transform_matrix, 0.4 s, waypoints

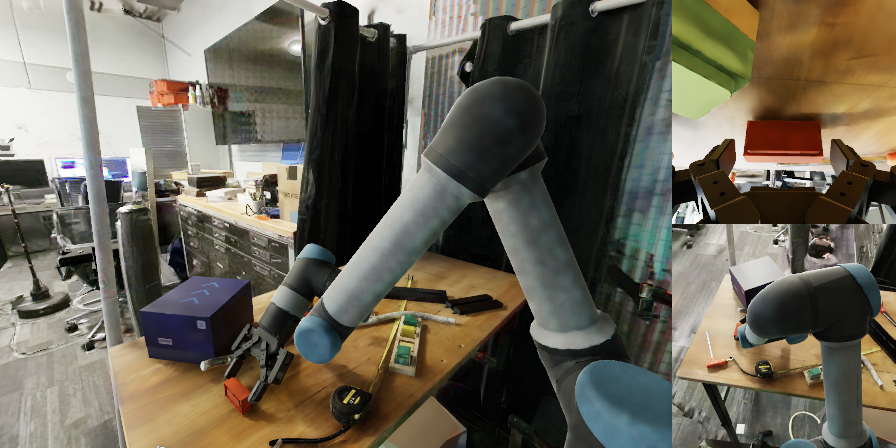R 497 287 31, -6 71 -71, -100 -8 -1, 77. Camera 16 471 461, 73 -64 -24, -66 -75 -1
matrix: 0.064 -0.996 -0.056 0.497 -0.704 -0.085 0.705 0.287 -0.707 -0.006 -0.707 0.031; gripper: 0.077

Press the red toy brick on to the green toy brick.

matrix: 0.063 -0.996 -0.056 0.496 -0.704 -0.084 0.705 0.287 -0.707 -0.005 -0.707 0.026; gripper: 0.073
